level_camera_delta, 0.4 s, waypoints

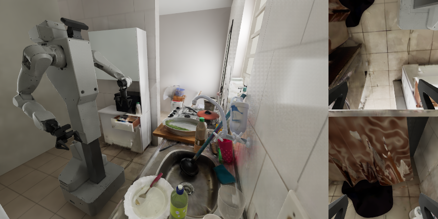R -582 509 728, 83 47 -30, -34 0 -94, 89. L -374 396 1190, 1 100 -1, -91 1 42, 89. Base. Head 0 33. Camera 601, 0 34 94, 100 0 0

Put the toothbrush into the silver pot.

R500500500500500500500 L500500500 B520500493
